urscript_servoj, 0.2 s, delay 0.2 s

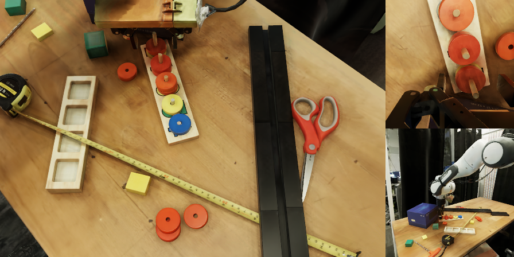R joints 3 42 -4 -87 4 129 -41, 711 -1 38, -1 0 -100, -61 79 0, 64. Camera 406 -336 568, 35 29 -89, 61 -79 -2
servoj([0.0501, 0.7307, -0.0665, -1.5170, 0.0740, 2.2462, -0.7074])
rq_move(53)

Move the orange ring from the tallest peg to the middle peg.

servoj([0.0512, 0.7307, -0.0670, -1.5170, 0.0740, 2.2462, -0.7074])
rq_move(191)
